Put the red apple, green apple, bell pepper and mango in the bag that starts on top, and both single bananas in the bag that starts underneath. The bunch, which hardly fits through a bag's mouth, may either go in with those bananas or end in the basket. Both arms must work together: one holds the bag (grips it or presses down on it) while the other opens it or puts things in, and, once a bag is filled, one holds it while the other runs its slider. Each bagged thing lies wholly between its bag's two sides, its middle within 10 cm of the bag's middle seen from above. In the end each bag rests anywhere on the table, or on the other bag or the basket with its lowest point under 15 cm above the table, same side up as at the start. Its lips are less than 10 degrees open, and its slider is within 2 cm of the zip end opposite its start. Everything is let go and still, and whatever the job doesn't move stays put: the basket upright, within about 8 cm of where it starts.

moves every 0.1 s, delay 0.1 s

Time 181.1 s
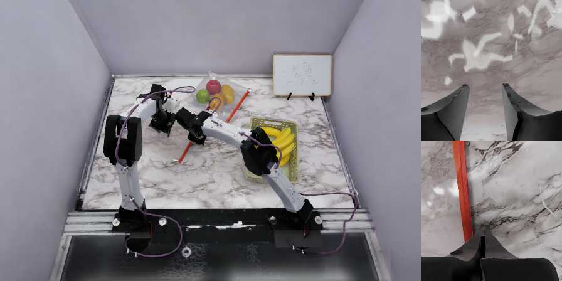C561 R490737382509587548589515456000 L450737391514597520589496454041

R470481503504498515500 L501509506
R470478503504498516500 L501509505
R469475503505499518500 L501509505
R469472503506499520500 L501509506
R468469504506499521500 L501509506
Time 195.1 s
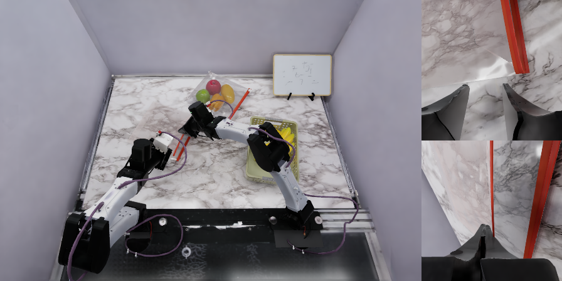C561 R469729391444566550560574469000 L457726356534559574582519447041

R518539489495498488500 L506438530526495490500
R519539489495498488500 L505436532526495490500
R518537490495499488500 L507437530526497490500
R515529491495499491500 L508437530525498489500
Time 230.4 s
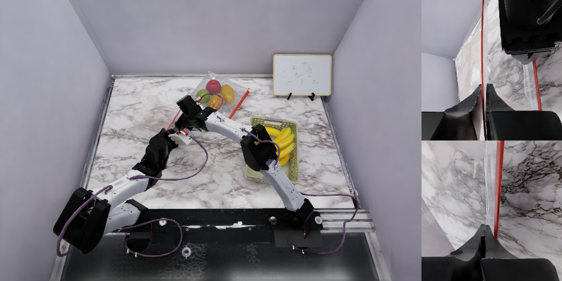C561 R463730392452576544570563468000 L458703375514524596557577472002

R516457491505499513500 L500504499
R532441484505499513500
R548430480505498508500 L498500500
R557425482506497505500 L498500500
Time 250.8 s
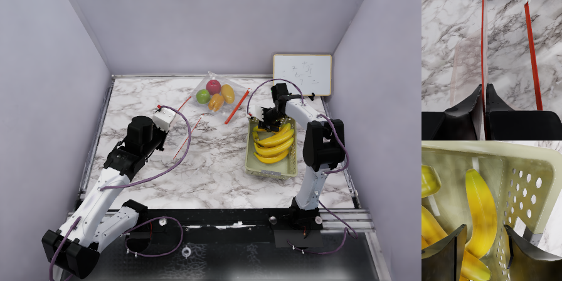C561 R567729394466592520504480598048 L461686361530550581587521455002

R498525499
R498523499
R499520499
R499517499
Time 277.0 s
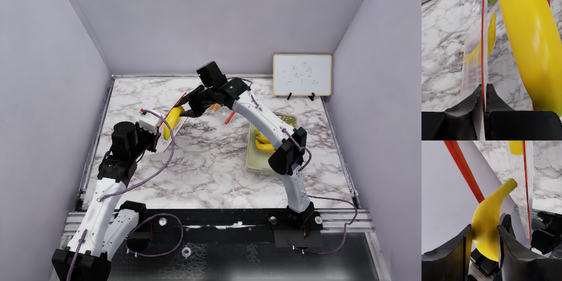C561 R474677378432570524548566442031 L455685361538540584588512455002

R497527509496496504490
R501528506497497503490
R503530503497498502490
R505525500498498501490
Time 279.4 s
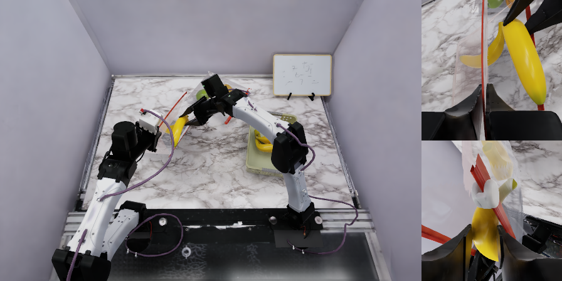C561 R477694380431570519549564441031 L456685361539539584588512454002

R500504498 L499502499
R500503498 L499502499
R499503499 L500502499
R499503499 L500502499
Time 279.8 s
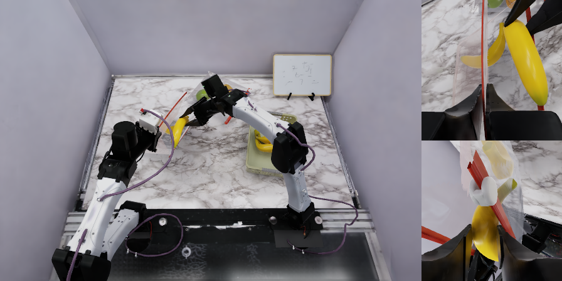C561 R477695380431570518549564441031 L456685361539539584588512454002

R499502500 L500502499
R499502500 L499502499
R499502500 L499502499
R499502500
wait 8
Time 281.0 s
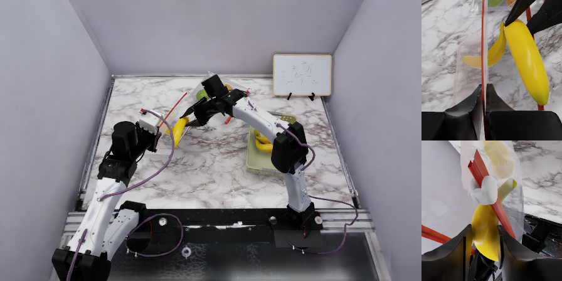C561 R478695379431571518549563440031 L456685361538540583588512454002

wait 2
R497500503500503500490
R495500505499507500490
R494499507499508500490
R493499505500508500490
R490498502501507500490
R490498500502505500490
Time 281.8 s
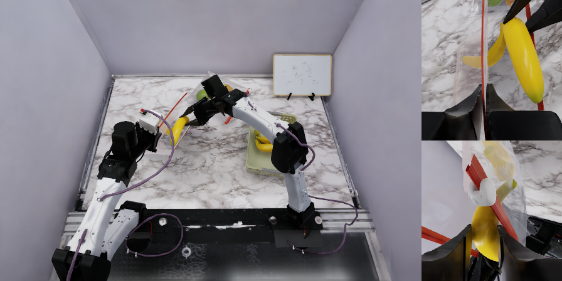C561 R477695380433571520547561436031 L456685361538540583588512454002

R492498500502504501515
R495498501502503501515
R497498503502503501513
R497496503502502501500
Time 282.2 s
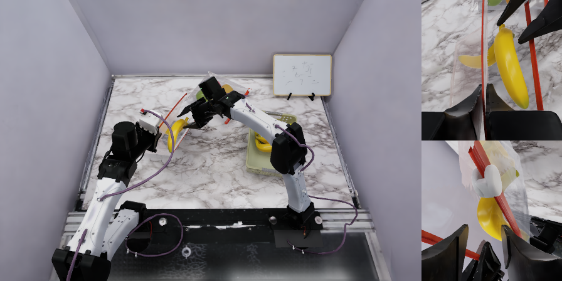C561 R476696379433572520546561435045 L456685361538540583588512454002

R497495503503502501500
R497495502503501501500
R498496501
R499496500
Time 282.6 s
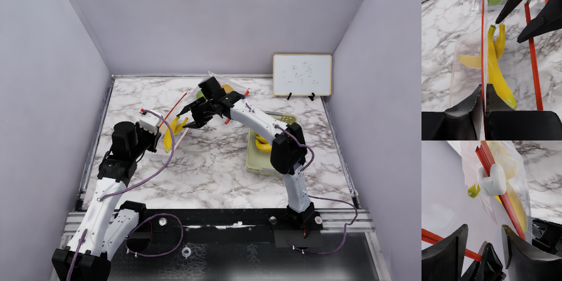C561 R475695380433571523544562436045 L456685361538540583588512454002

R500497499
R501496499
R501496499
R500496499
R500496499
R500496499
R500496499
R500496499
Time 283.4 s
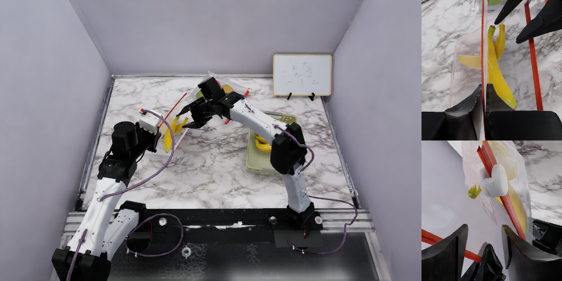C561 R475695380433571523544563436045 L456685361538540583588512454002

R500497499
hold
hold
hold
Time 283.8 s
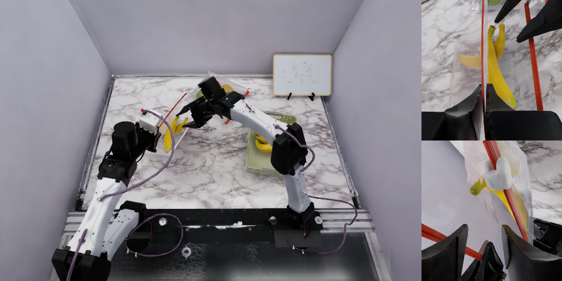C561 R475694380433570523544563436045 L456685361538540583588512454002

hold
R511489494498499498500
R522478488497498496500
R530464486497498496500
R534451487498498497500
R532442495501500501500 L499494502495503492499
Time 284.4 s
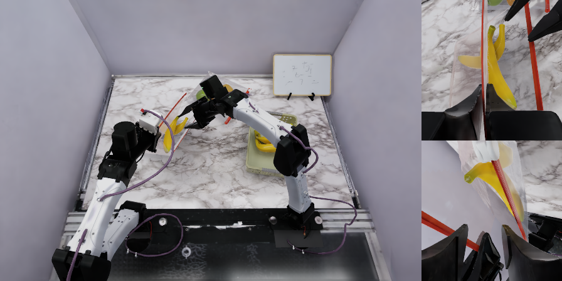C561 R480684376434572522547562436045 L455685361538540583588512454002

R531441501501502503500 L498489504489506485499
R523463502 L492482510488505481499
R514484501 L492479511488505480499
R508501499496499498500 L495488507488506480499
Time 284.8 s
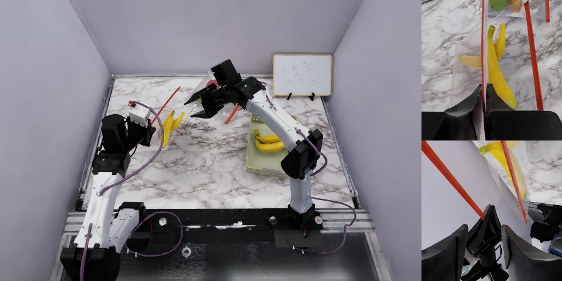C561 R486670376433569526543565438045 L448680367541540582590497457002

R505507499496498498500 L495495502487507481499
R504506501497499499500 L492495502489504482499
R503504502 L488496504490502483499
R502504503 L495498501492502487499
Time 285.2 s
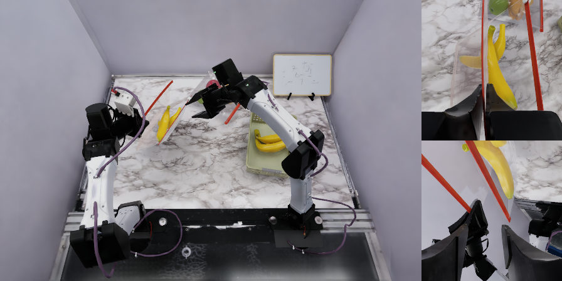C561 R486671375433570524544564437045 L442678370545540580589483459002

R502504504 L503500497494504491499
R501504503 L510500494495505494499
R499505502 L511499494496505495499
R498506502 L510500495496504495499
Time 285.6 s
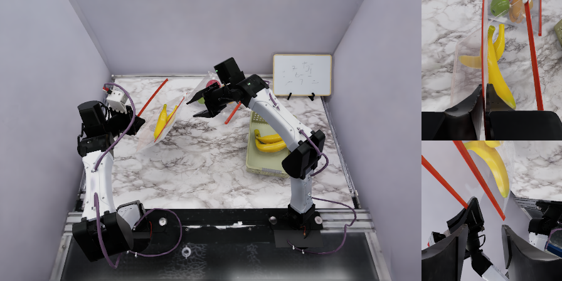C561 R487670376433570524544564437045 L441677371546539580589478459002

R498506502 L509500495496504496499
R498506501 L507501496496503496499
R499503501 L506501497497502497499
L504502498
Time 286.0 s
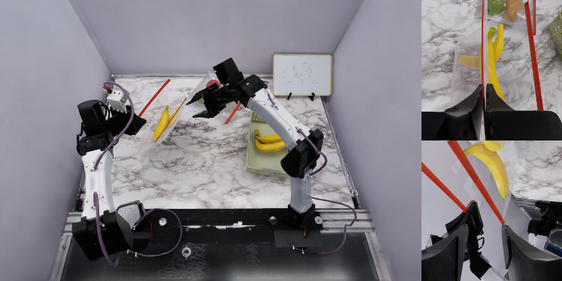C561 R487672376433571523544563436045 L442677370549540577587474458002

L502502498
hold
hold
hold
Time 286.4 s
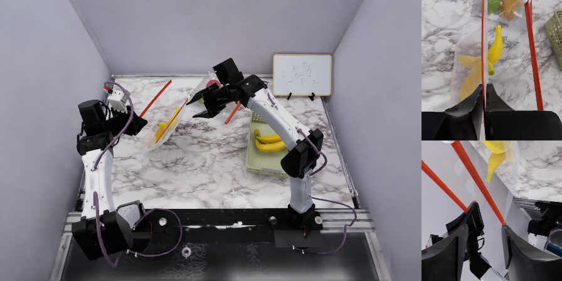C561 R487672376433571523544563436045 L443677370550540577586472458002

hold
hold
hold
R506506499512487495500
R511513499524474491500
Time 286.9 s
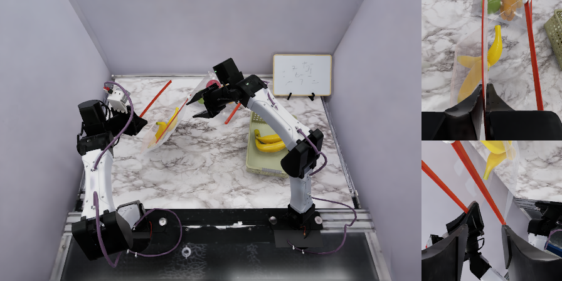C561 R487672376433571523545564438045 L443677370550540577586472458002

R515516501530467488500 L501507501505496512499
R517519503531466487500 L502514501511492523499
R517520504530466487500 L508520496514492530499
R517520503530466487500 L506520495516491534499
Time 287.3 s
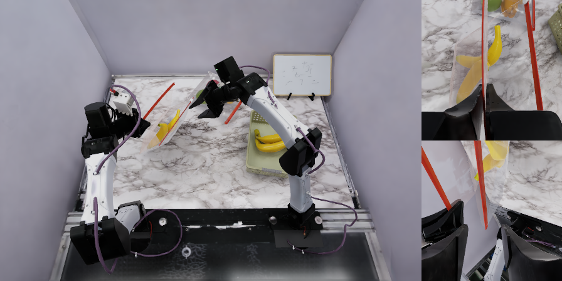C561 R491676377434572523568570478045 L449682366546542579588489455002

R516519503530466488500 L501515498516489535499
R516518504530467488500 L499511500516488535499
R516518505531468488500 L500506500517488535499
R517519506531468488500 L501502499519488534499
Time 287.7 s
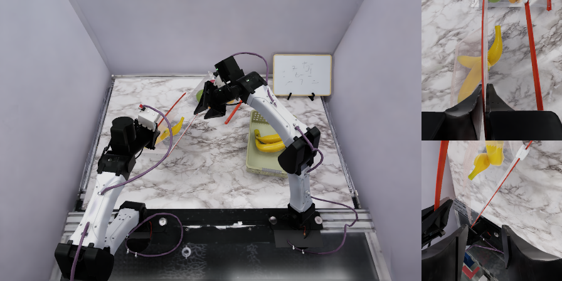C561 R494679378434572523575564514045 L457687362536543583587517453002

R517521507531468487500 L505502500521489533499
R517518509532469487500 L507502500522490531499
R517513511534469489500 L510505501521491527499
R517510512535469489500 L511507501520493522499
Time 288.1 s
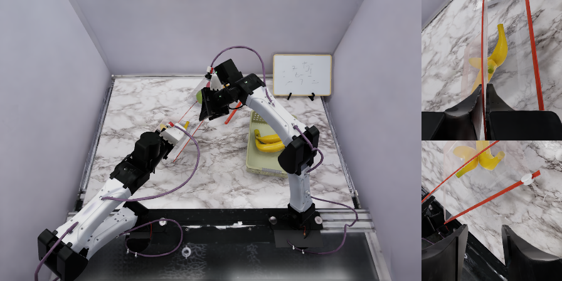C561 R498687378436575520572547551045 L466692358529539587574549454002

R516507511536469490500 L505509504517491517499
R516500511537469491500 L499511505515491513499
R515496511538468492500 L495512505514490510499
R513496511538468492500 L495515504513491509499
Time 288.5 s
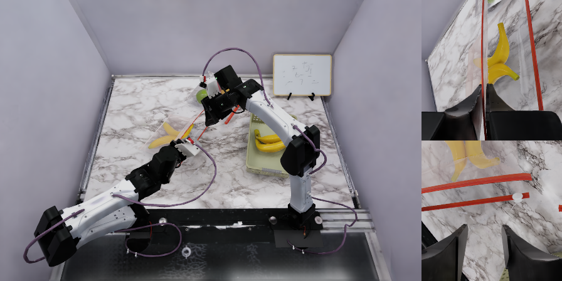C561 R503693380438576521552519583045 L471699357524532592564566461002

R512497511537468492500 L496516503512491509499
R511499510537468491500 L498517502511492509499
R511500510537468491500 L498524499507492508499
R511499510537468491500 L497531496503493508499
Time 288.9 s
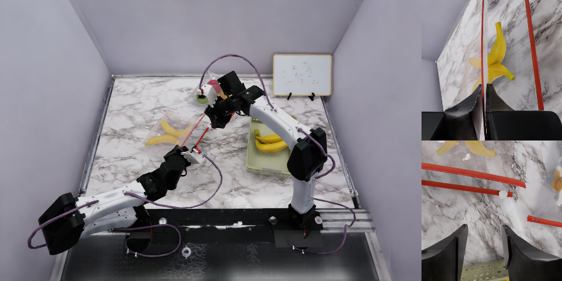C561 R507698380439576523525491596045 L474708356521529593557574464002

R511498510537468492500 L494522497502493505499
R510497510538468492500 L491510500502493502499
R510497510538468492500 L490500502503493500499
R510497511538468491500 L490498501503493500499
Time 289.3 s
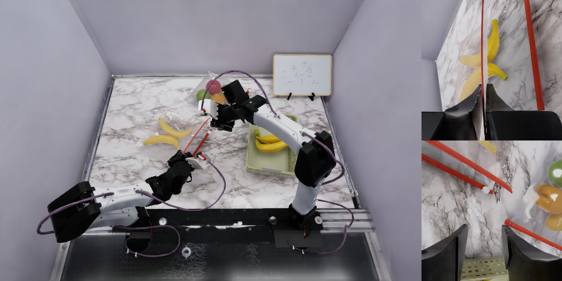C561 R510702380438575524496466594045 L474713355520530593555575464002

R513501508532472492500 L490499501503493500534
R517506505527476492500 L491500501503493500534
R514502504519484495500 L492501500502494500529
R508496504514490498500 L495503499501496500500
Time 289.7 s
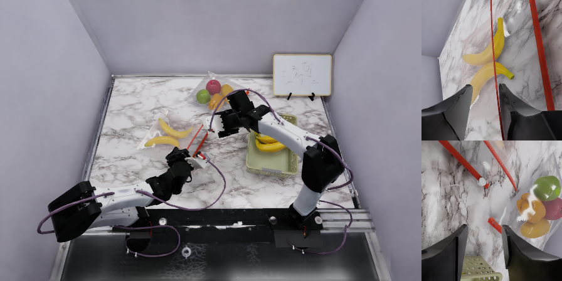C561 R515707380439576525468448579045 L473712355515528595556576468035

R501489504510495501500 L505497484494495499500
R500488502507498502500 L514493469488493497500
R501491500505499502500 L521484470480495487500
R502492499504500502500 L517476480476495476500
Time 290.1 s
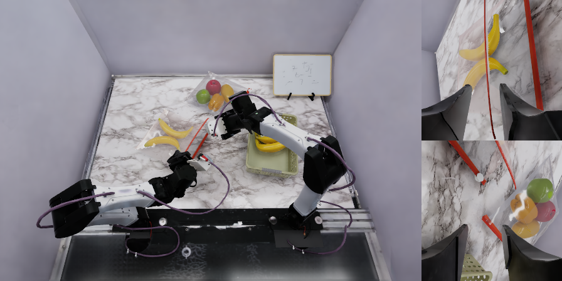C561 R515706381439574527465444575045 L480710349517533593561571463035

R502494499 L503480494468496469500
R501495500 L501487499461502464500
R500498501 L497490504461504463473
L497490505463505463472
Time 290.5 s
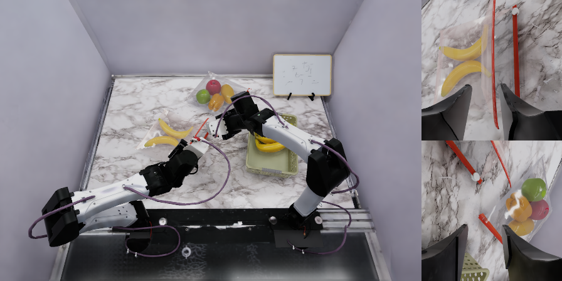C561 R515703381437572529466441573045 L478700353523548585584534458028

R501503500 L489503505472504474480
R501503500 L483514505481504483500
R501503500 L491515498488506491500
R501502500 L500512493492508495500
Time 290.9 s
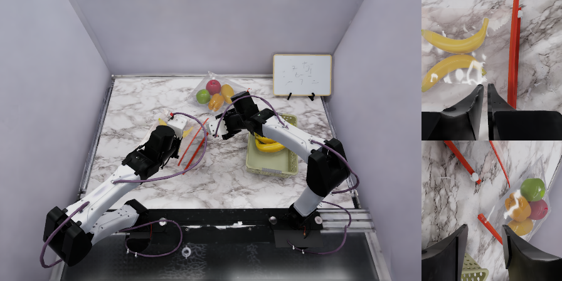C561 R515703381437572529466441573045 L469701359528558576592506461005

R501502500 L508506490495509497500
R500502500 L509502491497508498500
R500502500 L506502493497506499500
R500502500 L505502493498505500500
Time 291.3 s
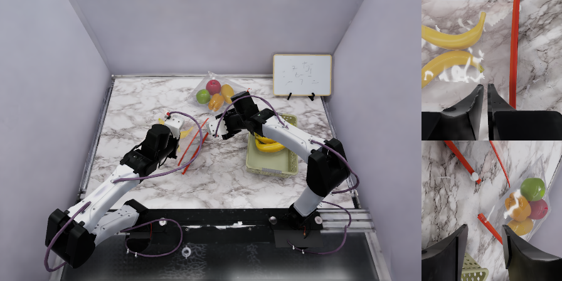C561 R515703381437572529466441573045 L470702358532559574591503458005

R500502500 L503502494498504500500
L501502495499503501500
L500501496
L500501498
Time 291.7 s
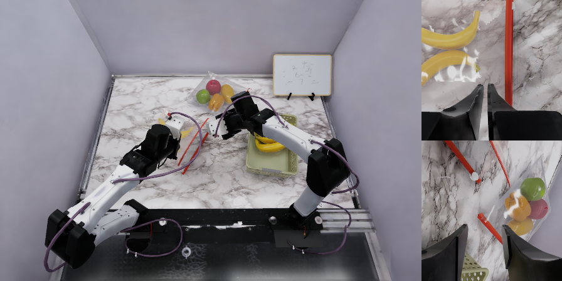C561 R515703381437572529466441573045 L471702357535560572589502455005

hold
hold
hold
hold
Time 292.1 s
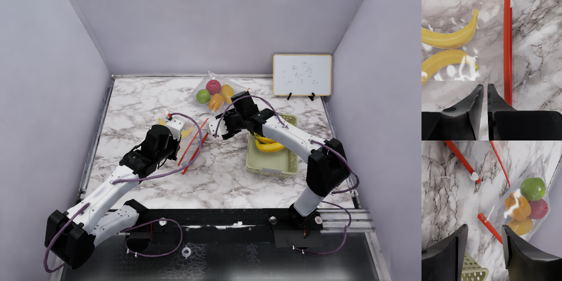C561 R515703381437572529466441573045 L472702356536560571589502454005

hold
R499503486505491491500 L509510505503499498500
R498505473510481482500 L519520508506498496500
R494505460514475477500 L524533504505499496500
R490502450515471475500 L523535503504499496500
R488495448515471480500 L516526507506497495500
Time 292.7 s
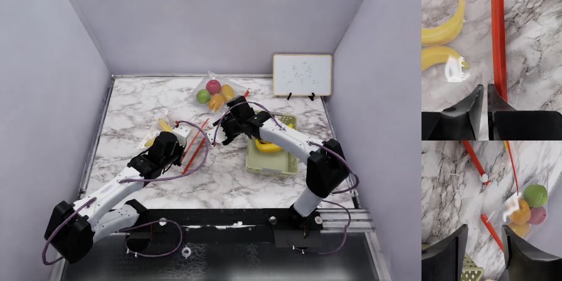C561 R512707371446581524442444558045 L477716353537563568586503449005

R486490452515473484500 L511519511507496494500
R491494482516484493500 L508516513507496494500
R495500511518493502500 L506515513507496494500
R502507531518500507500 L504520508504496495500
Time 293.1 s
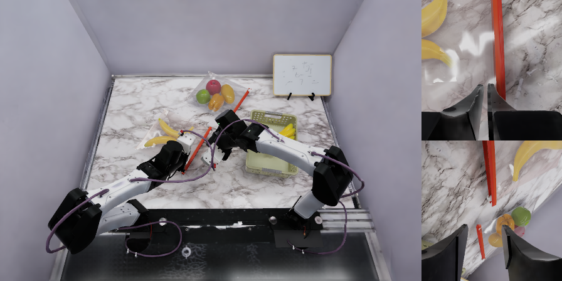C561 R508707362449583523429444542045 L478725353537562569586504450005

R503506541520504511500 L501526504501496497500
R501502542521504512500 L501517504501496497500
R499503541521504513500 L500508505502496498500
R503514535516503509500 L494484499498496501500
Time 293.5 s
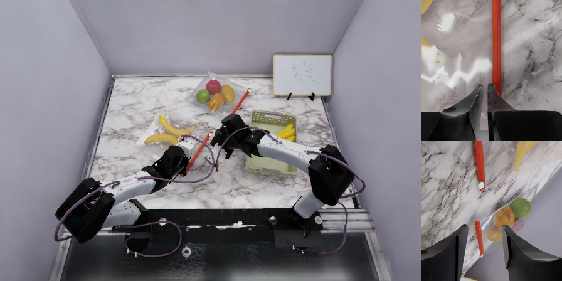C561 R512713372445575537435434538045 L479731353538562569587502450005

R509525530512503505500 L487468491493495504500
R506516520509502503500 L489447497493497504540
R501504513508500502500 L493431507496498501540
R495491508507499503500 L486449521492502504540
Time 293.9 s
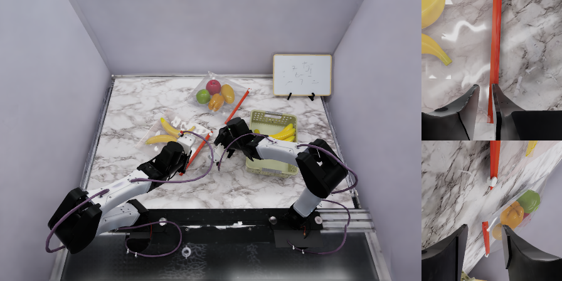C561 R515722378445571544438430537045 L479714354537562569587502451045

R495488507507498503500 L475473530486505508524
R496492504505499502500 L464492544481504511520
R497493503504499501500 L461499553480503511509
R498495502503499501500 L469501551484502507500
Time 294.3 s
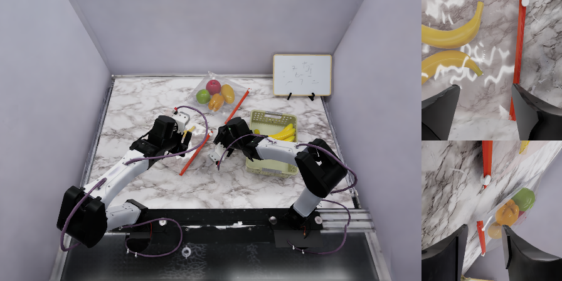C561 R514720379444569546440428534045 L469710368529574561589503454066

R499497500 L475501546488502504500
R500498500 L487508529494502501500
L495513519499502499500
L500518510502502498500
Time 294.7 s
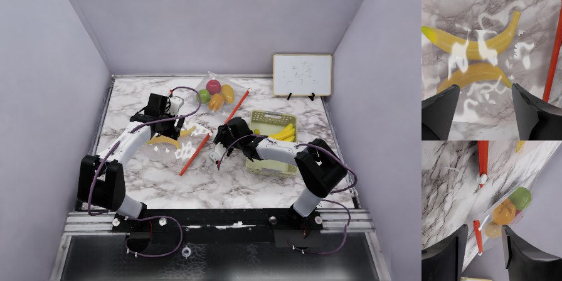C561 R514720380443568546439427533045 L462713380525581553589502454066

L502521509503502498500
L501526509503501498500
L501528509503500498500
L500529506502500498500
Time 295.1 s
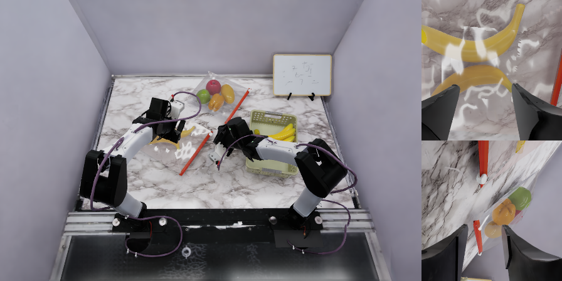C561 R514720380443568546439427532045 L462722379526582552588502453066

L499530503501500499500
L500520504
L500511505
L498511502
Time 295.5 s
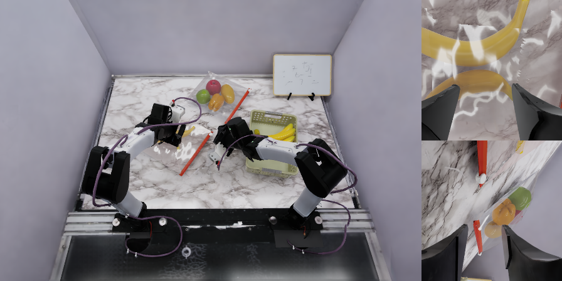C561 R514720380443568546439427532045 L463726380528580553588501452066

L497511500
L497511500
L497511500
L497511500
